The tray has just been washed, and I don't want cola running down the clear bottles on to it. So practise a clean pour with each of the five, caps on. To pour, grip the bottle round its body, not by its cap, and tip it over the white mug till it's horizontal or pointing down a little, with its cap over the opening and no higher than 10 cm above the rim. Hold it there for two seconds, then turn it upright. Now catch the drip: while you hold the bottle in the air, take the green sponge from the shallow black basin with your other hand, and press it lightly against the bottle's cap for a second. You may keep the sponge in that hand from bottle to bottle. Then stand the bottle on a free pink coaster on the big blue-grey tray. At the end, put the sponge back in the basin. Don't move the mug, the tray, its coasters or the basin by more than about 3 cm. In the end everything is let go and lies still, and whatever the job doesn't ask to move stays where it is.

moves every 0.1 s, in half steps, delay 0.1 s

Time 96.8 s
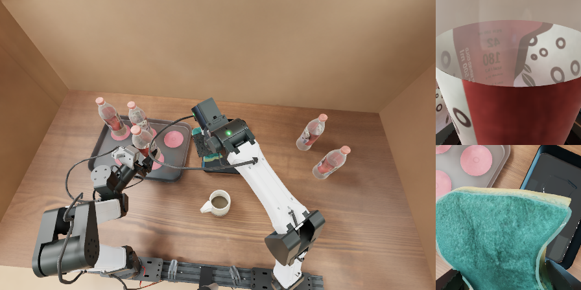C561 R494663341482588544594502535054 L438682348547506588588506453062

R535518549504528498490 L450570505479498494490
R535520551504528498490 L452570503479498492490
R536518555504528500490 L448570505479498492490
R538520560504530500490 L433572511479494490490
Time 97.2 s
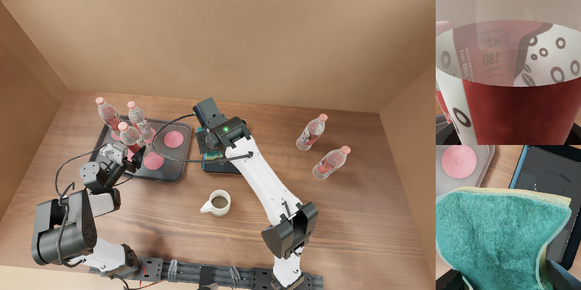C561 R497670345488590543597501526054 L426684352542506590590507457062

R535510553506526501490 L452572505479496490490
R532504555508526501490 L454578503479496488490
R532498557510528503490 L448584505479496488490
R534506563510530501490 L433586511479494488490
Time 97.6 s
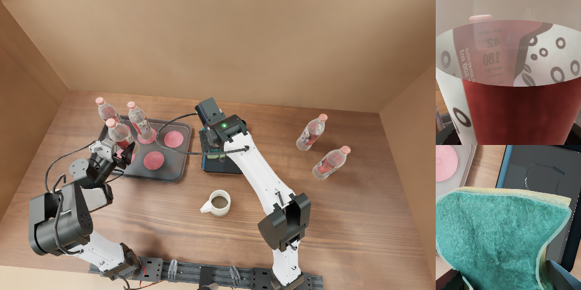C561 R500677349493592540598500517054 L415686356538506592592507462062

R532498559510526503490 L452580505481496488490
R532490561512526503490 L462588502480496486490
R530486563515528505490 L466600499480498486490
R531488565514528503490 L474616497478498484490
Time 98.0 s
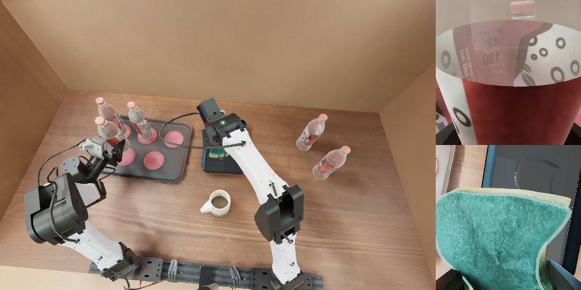C561 R502683354497593538600499509054 L405690360534506594594508466062

R532494561512528503490 L487624489478498484490
R530488555512524503490 L504610483478502484490
R527480550512520503490 L510594481478502484490
R530494557512524503490 L510572481480502486490
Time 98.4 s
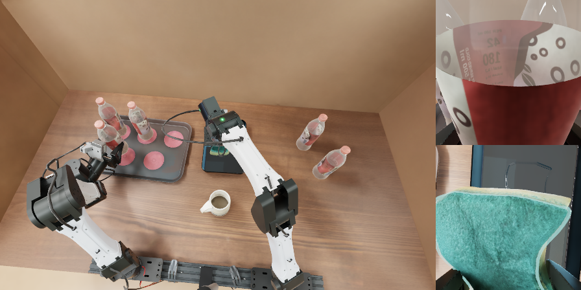C561 R504688358501593537600499501054 L402698361532507594594506467062

R537516567512530501490 L510566481483502488490
R543538572508534501490 L510566481480502486490
R541526564510530501490 L510568481480502486490
R536526559512528501490 L510568479480502486490
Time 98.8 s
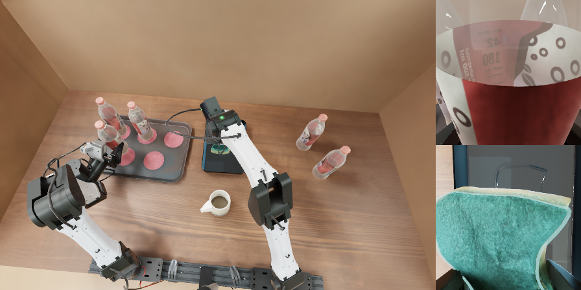C561 R507698363505594533600498490054 L402697361532506594594507467062

R530524559514524503490 L510570479480502486490
R532540555512524501490 L512560481482502486490
R535540545508522499490 L512542483487502489490
R535550533506518497490 L511526487491500493490
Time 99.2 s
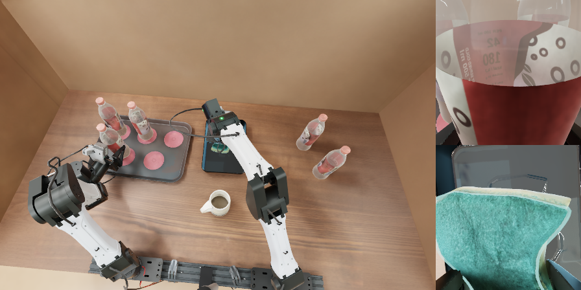C561 R508705368506593536599500483054 L403704360533510594594502466062

R531552527506514497490 L505514491493500495490
R530552523506512497490 L504510496
R530546521504512496490 L502504498
R532536521504512496490
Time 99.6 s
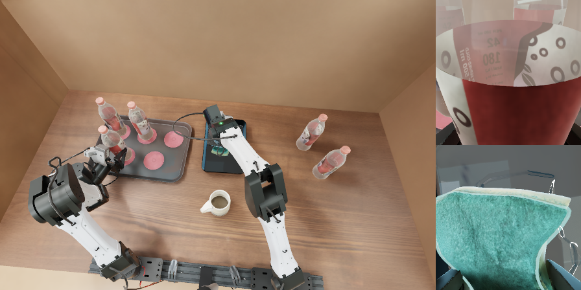C561 R508715369506593536598500481054 L403705359534512593594500466062

R530524523506512497490
R528516523506510497490
R528514523506510497490
R529514525508510497490
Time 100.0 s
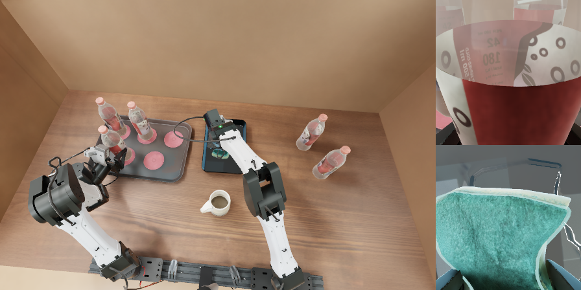C561 R508719369507593535598500481054 L403705359534512593594500466062

R528516523506510497490
R530514521506510497490
R528514523506510497490
R528508523506510497490
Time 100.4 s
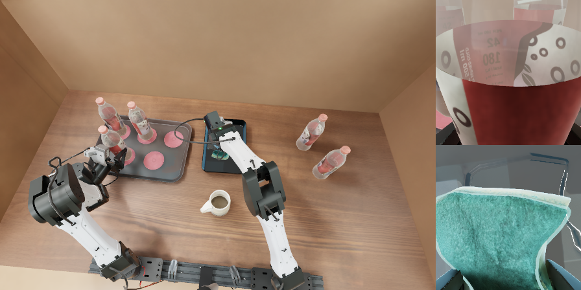C561 R508722369506593535598501481054 L403705359534512593594500466062

R528504523506510497490
R528504521506510497490
R528502521506510497490
R528502521506510497490
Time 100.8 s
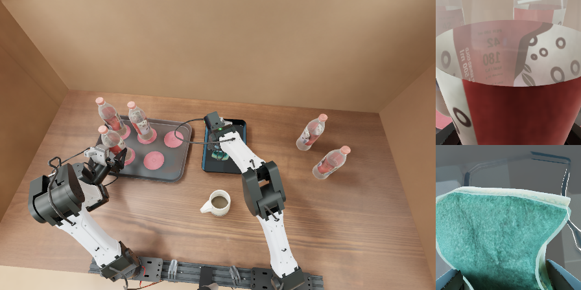C561 R508722369506593536598501481054 L403705359534512593594500466062

R528502521506510497490
R528502519504508496490
R523504514504506496490
R515502511502504496490
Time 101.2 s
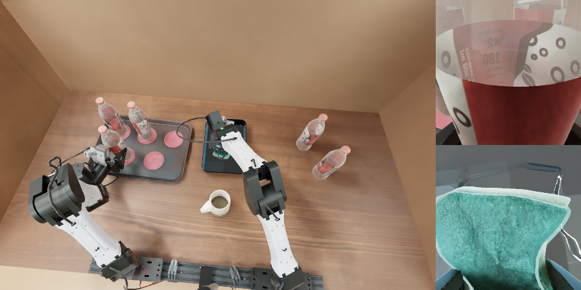C561 R510722370507593537597502478054 L403705359533512593594500466062

R513502509501502494490
R509502505
R509500505
R506500503
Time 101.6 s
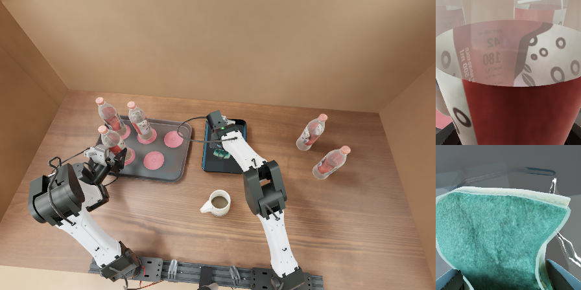C561 R511722371508592537597501477053 L403705359533512594594500466062

R506502503
R506502501
R504502502
R504502502
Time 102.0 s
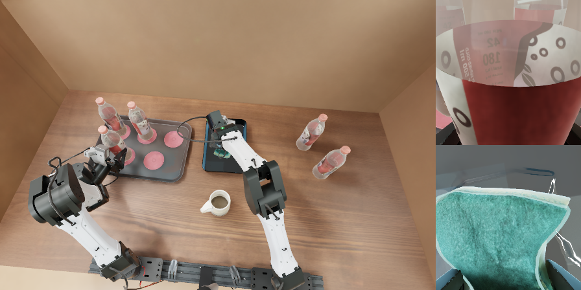C561 R511722371509592538597501476053 L403705359533512594594500466062

R504502500500500498540
R504502500500500500540
R500500498500500502530
R484486498501496506505
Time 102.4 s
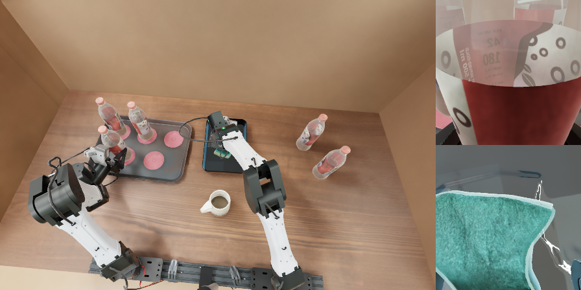C561 R515724372513592537597497474094 L403705359533512594594500466062

R478484496501494506500
R482484498501496506500
R484484498501496506500
R484484498501496506500
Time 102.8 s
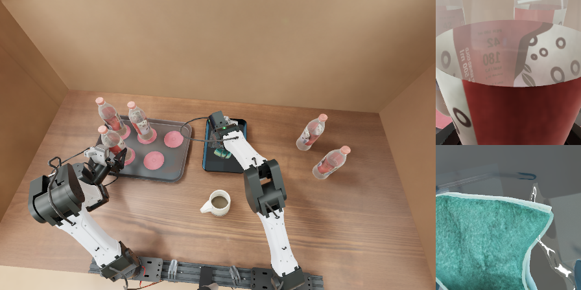C561 R514724372512592537597498474095 L403705359533512594594500466062

R486484497 L500502500500500500537
R488484499 L500502500500500500537
R492484501 L498496504502500502522
R492484501 L495490509505500506500
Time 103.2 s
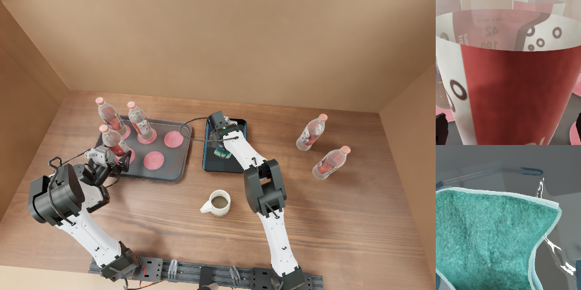C561 R514725371510593536597499475095 L404707357534513593594496467097

R494484503 L495490509505500508500
R496484502 L495490509505500508500
R498464504 L489486487505500508493
R500448504 L480484466505500506493
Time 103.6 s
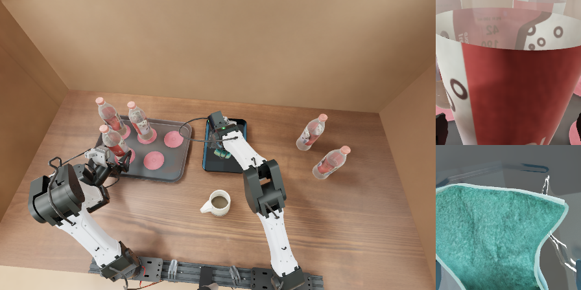C561 R513724371510593535597498476095 L404707357534513593594496467094

R499430508506500501500 L478480438505498506500
R499416514510500503500 L486474419503500506500
R499426514510502503500 L495470434505502508500
R503436512510502501500 L509468445503504510500
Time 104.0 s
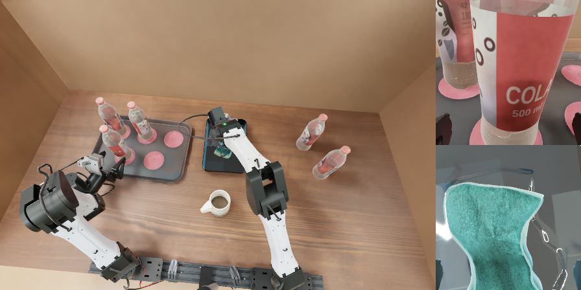C561 R513714370510593535597499476095 L399706347530514594595495470091

R511450507510502501500 L521476450499504508500
R522454500510502499500 L537476452495502511500
R533454493512502497500 L548474461493500515500
R552464481514504495500 L562478474492498517500
